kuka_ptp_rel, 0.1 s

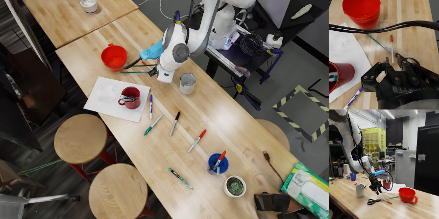R joints 15 10 -6 -137 -42 132 -47, 468 -20 55, -2 -50 -86, -100 3 0, 37. Camera 886 531 962, -30 -34 -89, -75 66 0

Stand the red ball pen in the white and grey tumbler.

PTP_REL {A1 -0.08, A2 -0.19, A3 -0.11, A4 -0.57, A5 -0.45, A6 0.42, A7 0.10}
GRIP(27.4)
